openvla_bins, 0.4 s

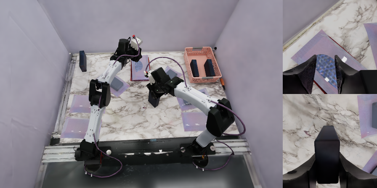R 82 -1 952, -35 5 93, 77 -56 32, 34. L -17 -277 1087, 63 -40 66, 73 60 -33, 34. Camera 959, 1 -49 -87

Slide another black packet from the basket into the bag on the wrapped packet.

125 110 96 144 127 116 0 128 128 128 128 128 128 101
